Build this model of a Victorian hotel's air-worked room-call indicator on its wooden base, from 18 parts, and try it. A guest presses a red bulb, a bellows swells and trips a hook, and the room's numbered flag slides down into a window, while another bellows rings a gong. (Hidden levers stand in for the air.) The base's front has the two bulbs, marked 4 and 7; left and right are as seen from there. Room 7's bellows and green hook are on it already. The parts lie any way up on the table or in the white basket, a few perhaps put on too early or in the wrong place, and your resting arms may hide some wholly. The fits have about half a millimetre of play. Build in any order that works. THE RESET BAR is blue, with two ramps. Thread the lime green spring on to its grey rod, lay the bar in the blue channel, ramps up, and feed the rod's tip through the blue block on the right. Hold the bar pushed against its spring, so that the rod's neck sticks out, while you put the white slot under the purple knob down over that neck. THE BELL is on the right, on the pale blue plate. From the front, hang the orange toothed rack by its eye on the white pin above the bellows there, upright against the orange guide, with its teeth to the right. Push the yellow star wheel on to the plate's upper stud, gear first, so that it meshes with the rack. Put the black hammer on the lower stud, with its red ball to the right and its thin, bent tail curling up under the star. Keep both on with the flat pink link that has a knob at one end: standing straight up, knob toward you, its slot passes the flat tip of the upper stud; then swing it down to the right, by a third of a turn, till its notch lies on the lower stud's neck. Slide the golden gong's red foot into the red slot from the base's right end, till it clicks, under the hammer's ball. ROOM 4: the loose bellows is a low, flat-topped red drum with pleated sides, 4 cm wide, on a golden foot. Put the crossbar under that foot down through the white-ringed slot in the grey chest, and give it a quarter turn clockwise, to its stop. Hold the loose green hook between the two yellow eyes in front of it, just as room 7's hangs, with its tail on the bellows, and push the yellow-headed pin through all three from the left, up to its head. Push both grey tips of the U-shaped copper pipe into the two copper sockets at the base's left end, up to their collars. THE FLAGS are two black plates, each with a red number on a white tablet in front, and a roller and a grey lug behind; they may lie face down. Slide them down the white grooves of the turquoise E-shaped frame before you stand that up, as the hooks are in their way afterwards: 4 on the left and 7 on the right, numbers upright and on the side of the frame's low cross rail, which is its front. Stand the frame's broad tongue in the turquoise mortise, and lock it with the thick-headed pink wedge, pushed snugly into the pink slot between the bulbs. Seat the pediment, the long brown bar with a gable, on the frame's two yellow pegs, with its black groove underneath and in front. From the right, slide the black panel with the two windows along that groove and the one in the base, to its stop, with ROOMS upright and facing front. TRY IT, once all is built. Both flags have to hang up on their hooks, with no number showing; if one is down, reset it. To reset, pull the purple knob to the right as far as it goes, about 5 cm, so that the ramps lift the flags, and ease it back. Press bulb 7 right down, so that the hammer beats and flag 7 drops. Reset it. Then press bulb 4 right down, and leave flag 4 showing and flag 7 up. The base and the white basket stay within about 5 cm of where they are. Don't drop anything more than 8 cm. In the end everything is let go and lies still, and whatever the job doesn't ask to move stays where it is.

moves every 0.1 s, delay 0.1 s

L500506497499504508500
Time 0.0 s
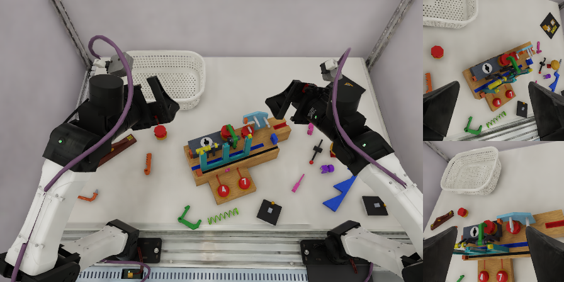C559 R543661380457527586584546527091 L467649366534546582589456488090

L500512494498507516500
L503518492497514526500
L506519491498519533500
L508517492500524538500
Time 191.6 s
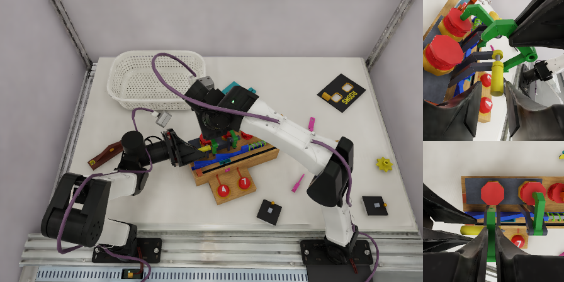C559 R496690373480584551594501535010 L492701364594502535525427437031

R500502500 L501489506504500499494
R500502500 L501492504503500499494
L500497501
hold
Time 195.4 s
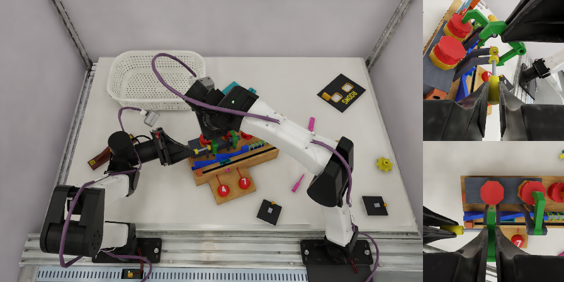C559 R496691373481584550594500535010 L485697363594500535524429434013

hold
L501502499
L501502500
L501502499
L501502499
L501502499
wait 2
R498503504
R496507507
R495509511
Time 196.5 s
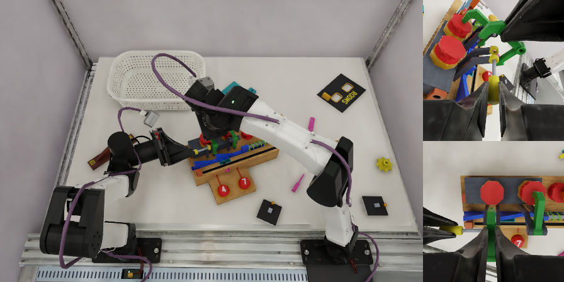C559 R496691373481584550594500535010 L485697363594500535525430433013

R494510514501500500491
R494507515
R494505514
R495501511
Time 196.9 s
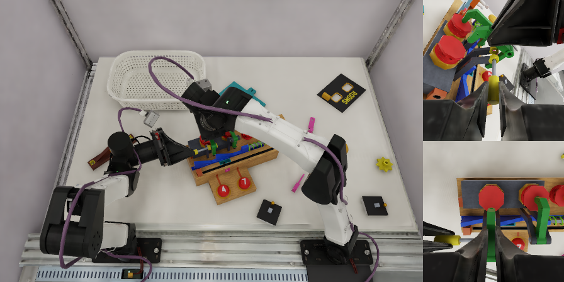C559 R495696375483585549594498535010 L485697363594500535525430433013

R496499508
R497499507
R498499506
R499499505
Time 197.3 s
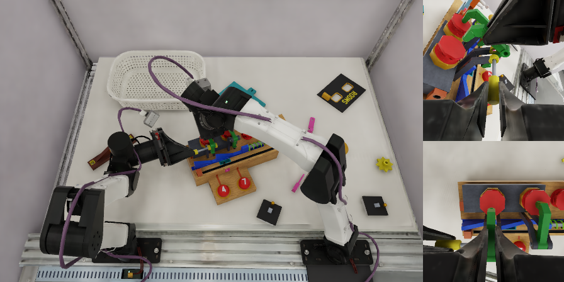C559 R495695376482585550594499535010 L485698363594500535525430433013

R499500505
R500500504
R500501502
hold
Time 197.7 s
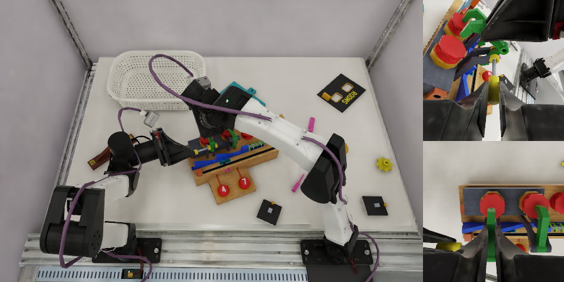C559 R494695377481584551594500535010 L485698363594500535525429434013

R501502498
R502503497
R502502497
R501500498
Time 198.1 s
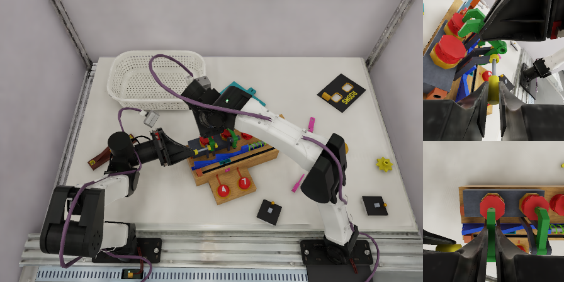C559 R494696377482584551594499535010 L485698363594500535525429434013

R500498499
R500497499
R500497499
R500497499
R500497499
R501497499
R500497499
R501497499
R501498499
R501498499
R501498500
R501498500
R500498499
R500497500
R500497500
R500497500
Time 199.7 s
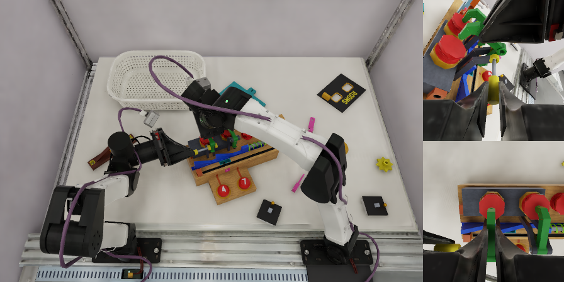C559 R495696377482584550594499535010 L485698363594500535525429434013

R500497500
R499497500
R499497501
R498497501
R498497501
R498497501
R498498501
R498499502
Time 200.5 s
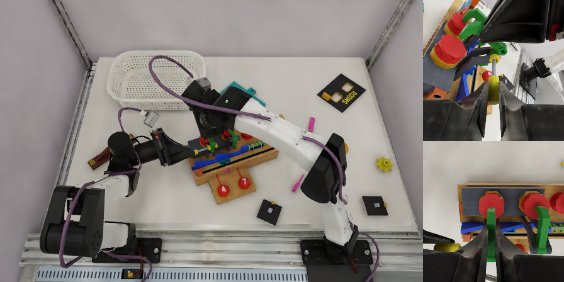C559 R495696377482584550594499535010 L485698363594500535525429434013

R498501502
R498503501
R499505501
R500506500
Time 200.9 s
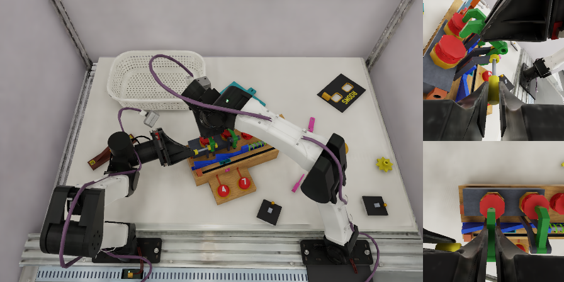C559 R494695377481584551594500535010 L485698363594500535525429434013

R500506500
R500506500
R500506500
R500506500
R500505500
R500504500
hold
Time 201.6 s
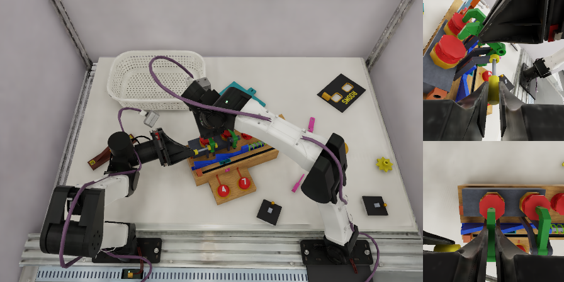C559 R494697377481584551594500535010 L485698363594500535525429434013

hold
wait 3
R499502501
R498504501
R499507501
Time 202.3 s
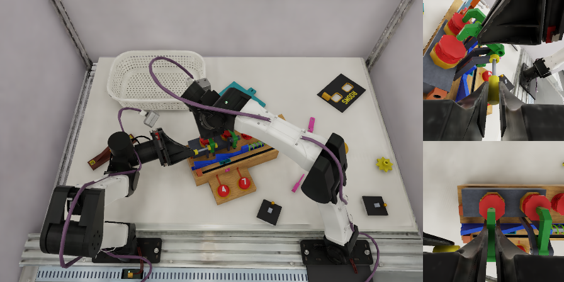C559 R494697377481584551594499535010 L485698363594500535525429434013

R501509500
R501508500
R500503500
hold
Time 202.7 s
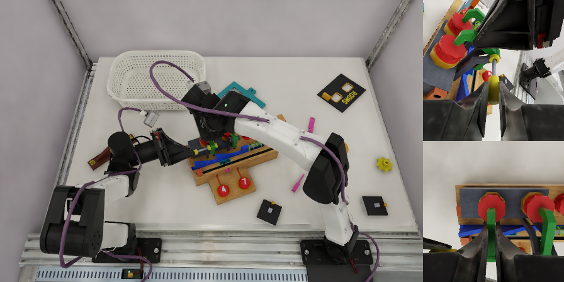C559 R494700377481584550594500535010 L485698363594500535525429434013

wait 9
L503500501
L506500501
L506500501
L508499502
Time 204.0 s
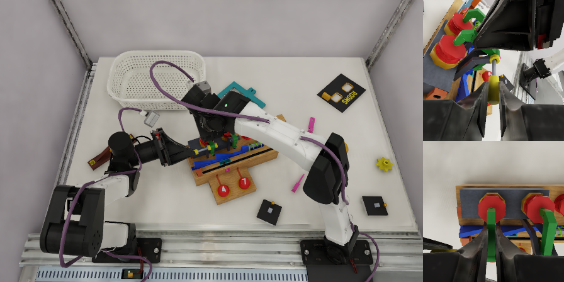C559 R494700377481584551594500535010 L485698363594500535525429434013

L509500503
L511500504
L511500505
L508500504
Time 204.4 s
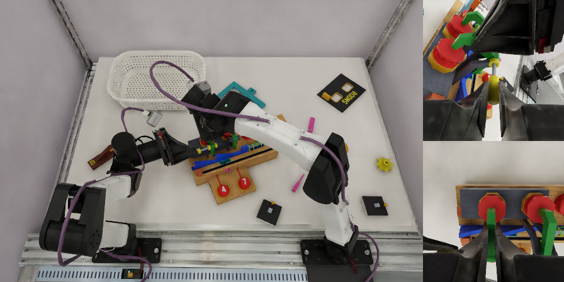C559 R494700377481584551594500535010 L487698364593499536525429434013

L506500503
L505500502
L504500502
L504500501
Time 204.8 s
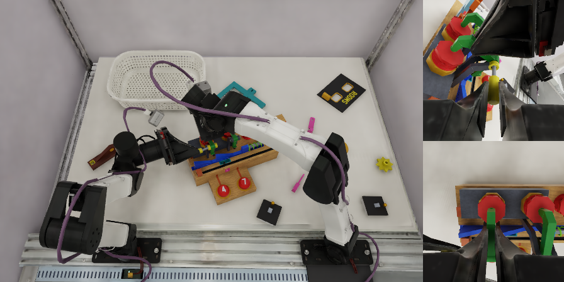C559 R494700377481584551594500535010 L488698364593499536525429434013

L504500501
L503500501
L502500501
hold
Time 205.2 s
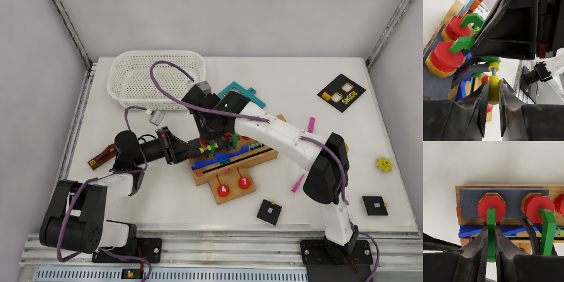C559 R494700377481584551594500535010 L489698364593500536525429434013

hold
hold
hold
R500499500500500500525
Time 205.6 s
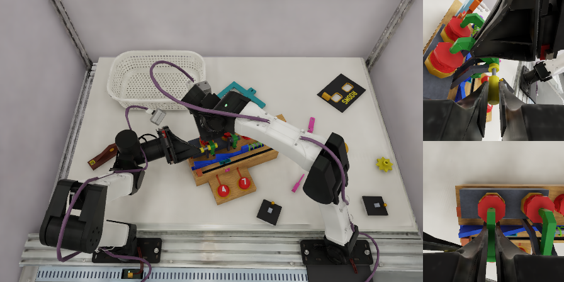C559 R494700377481584551594500535010 L489698364593500535525429434013

R500499500500500500525
R500500500499500500522
R502505499
R503507498
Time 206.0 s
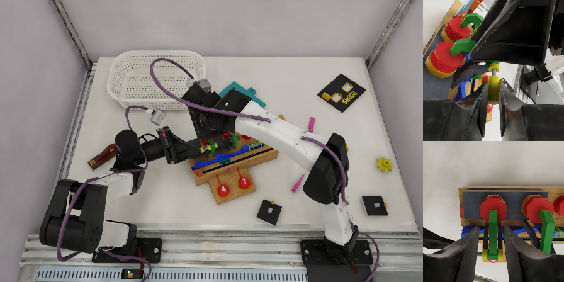C559 R494698377480583551594501535034 L489698364593500536525429434013

R502506498
R502506499
R501506499
R501505499
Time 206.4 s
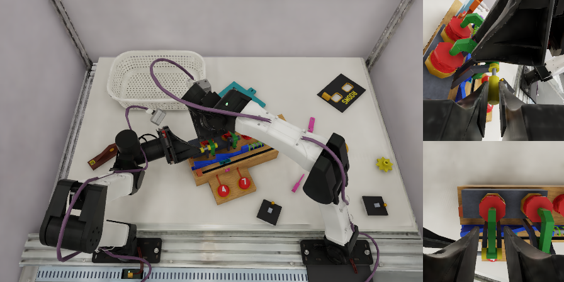C559 R494698377480584551594500535034 L489698364593500536525429434013

R501505499
R501505500
R501505500
R501505500
R500505499
R500505499
R500505499
R500504499
R500505499
R500504499
R500504499
R500503500
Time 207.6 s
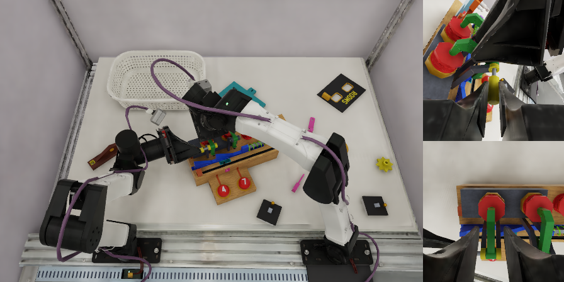C559 R495699377481584550594500535034 L489698364593500536525429434013

R500503500
R500503500
hold
hold
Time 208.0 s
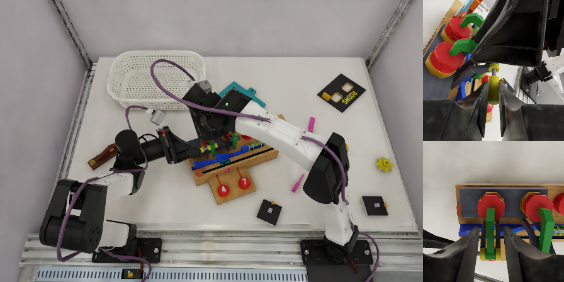C559 R495699377481585550594500535034 L489698364593500536525429434013

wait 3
L503500501
L506500502
L508500503
L511500504
L509500503
L509500503
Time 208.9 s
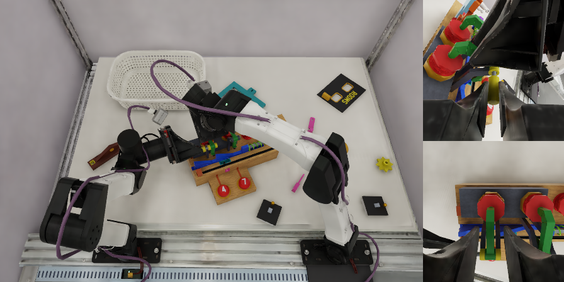C559 R495700377481585550594500535034 L491698365593500536525430434013

L509500503
L509500503
L508500503
L505500501
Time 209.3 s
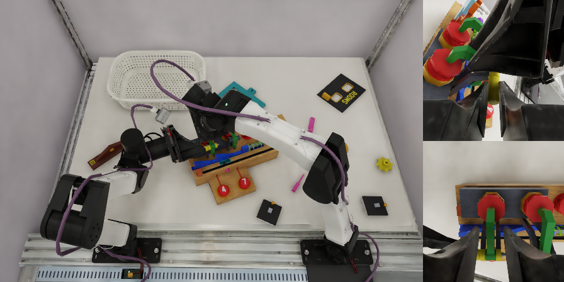C559 R495699377481585550594500535034 L492698366593500536525430434013

L500500500
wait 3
R502495494 L500500500500500500525
R504490489500500498500 L500500501500500500525
R507482483 L500500501500500500523
R512472479499501498500
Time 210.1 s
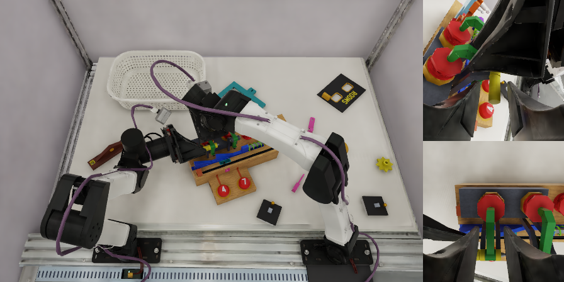C559 R495700376482585549594499535034 L492699366593501536526429435037

R516459474500500497500 L497497499
R520445472502499497500 L494497497
R536445486504498495500 L490497494
R555452497504497491500 L486497490501502500500
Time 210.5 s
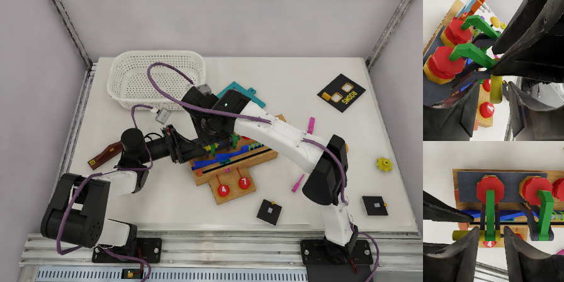C559 R498695370485588546593496537034 L491699366593501537526429435037

R574470510503497487500 L480498484501503500500
R585486518501497483500 L477499480500504500500
R592503520498497480506 L472505477498505501500
R588511518496495479506 L471510475496506502500
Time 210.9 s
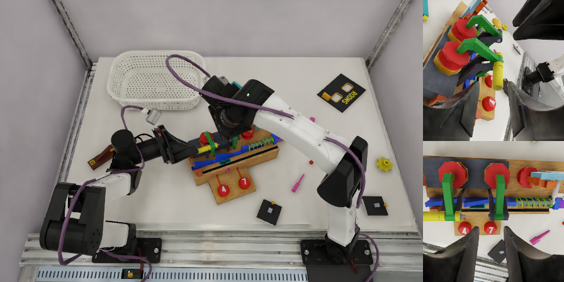C559 R518692375496590544591485538035 L484698364593501538527429435037

R585512514494493480507 L468507488497497507500
R582509513494492482500 L468502501498488512500
R581505511494491485500 L482484508505485519500
R581504510493490487500 L495468514510486526500
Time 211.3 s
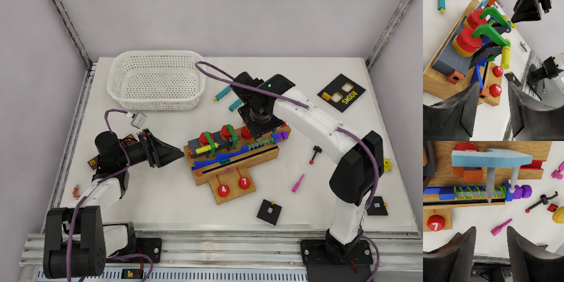C559 R544702379514593533586472542042 L474696364588508547539433437037

R580503506491490488505 L500463510511488531500
R579503504489490490505 L498468504509489535500
R578502500487489491505 L488476499507489535500
R578502497485488493500 L483479496506490535500
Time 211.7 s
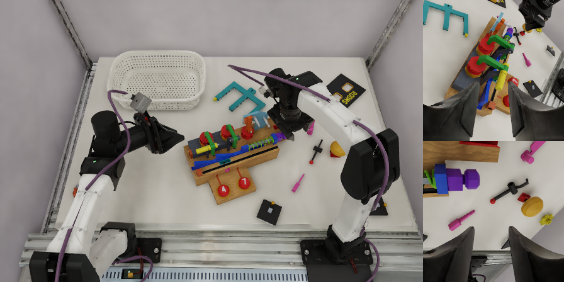C559 R570707381524595521581468549047 L476678368579521557560461431037

R578499494484488495500 L481482494505492532500
R578499491483488497500 L483482493505495529500
R577499488481488499500 L486486495503497522500
R577502484479488500500 L489488498502498517500
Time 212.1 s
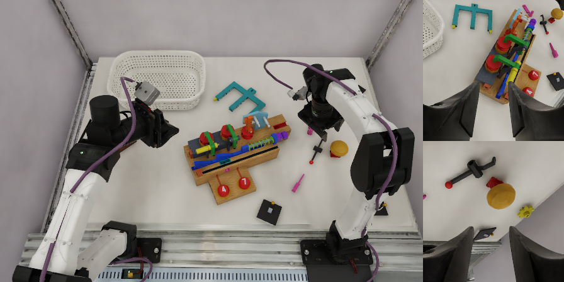C559 R596709382527596510578472556048 L472669367568537563571485432037

R575505482477488502500 L493494498501499511500
R574506483478487505500 L497495498501500506500
R573507487482488507500 L499496498501500503500
R572507489486489508500 L500495499
